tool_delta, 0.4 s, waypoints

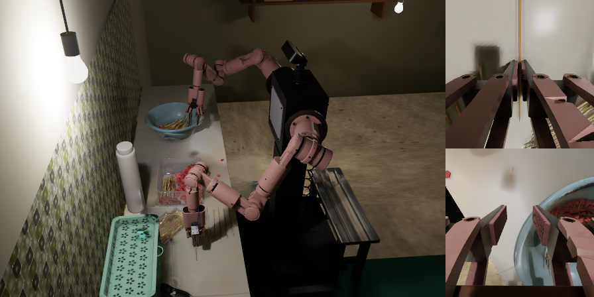R -157 1122 1903, -11 98 -15, -95 -6 30, 35. L -112 1267 1159, 1 100 0, -100 1 -10, 5. Camera 1282, 0 56 83, 100 0 0

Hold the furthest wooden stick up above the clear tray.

R500500500500500500499 L499502499499500500509
